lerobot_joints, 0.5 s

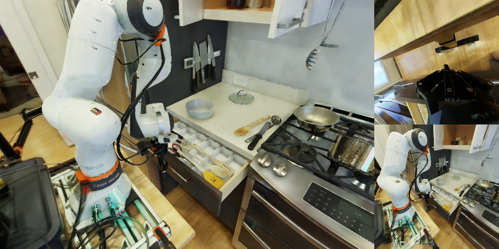R joints 17 31 -8 -157 -59 164 86, 234 17 -81, -22 -35 -91, 25 88 -40, 0. Camera -47 -517 627, 52 63 -58, 76 -65 -3
{"j1.pos": 16.7, "j2.pos": 30.5, "j3.pos": -8.0, "j4.pos": -156.6, "j5.pos": -59.3, "j6.pos": 163.5, "j7.pos": 86.2, "grip.pos": 0}

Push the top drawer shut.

{"j1.pos": 17.3, "j2.pos": 33.5, "j3.pos": -8.5, "j4.pos": -153.9, "j5.pos": -60.7, "j6.pos": 164.1, "j7.pos": 85.6, "grip.pos": 0}
